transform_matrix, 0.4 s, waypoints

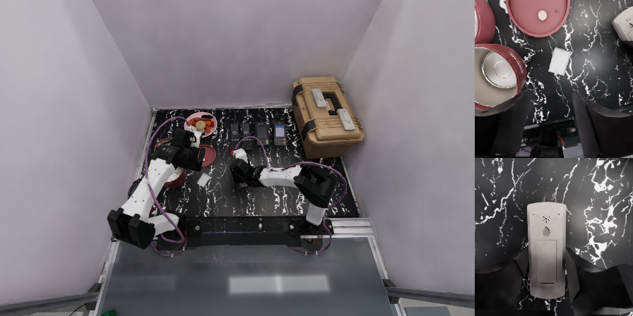R 261 16 21, 61 27 -74, 40 -92 0, 48. L 239 227 181, 48 -12 -87, -26 -96 -1, 60. Camera -179 32 952, 50 0 -86, -1 -100 0
right matrix: 0.681 0.400 0.613 0.261 0.297 -0.916 0.269 0.016 0.669 -0.001 -0.743 0.021; gripper: 0.048
left matrix: 0.836 -0.263 0.482 0.239 -0.232 -0.965 -0.125 0.227 0.498 -0.008 -0.867 0.181; gripper: 0.060

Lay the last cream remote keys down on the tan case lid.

right matrix: 0.681 0.400 0.613 0.262 0.297 -0.916 0.269 0.016 0.670 -0.001 -0.742 0.023; gripper: 0.004
